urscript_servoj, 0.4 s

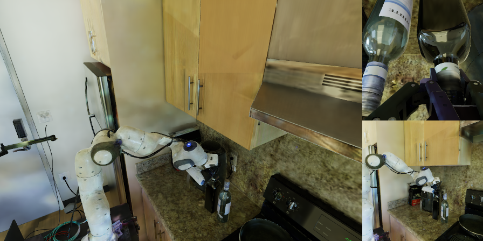R joints 8 3 -18 -122 21 157 -31, 670 -110 265, 54 3 -84, -5 100 0, 31. Camera 78 -812 1056, 41 81 -42, 89 -46 0
servoj([0.1415, 0.0579, -0.3200, -2.1226, 0.3655, 2.7352, -0.5406])
rq_move(166)

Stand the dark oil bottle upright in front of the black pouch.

servoj([0.1594, -0.0124, -0.3208, -2.1377, 0.2761, 2.6919, -0.4580])
rq_move(254)
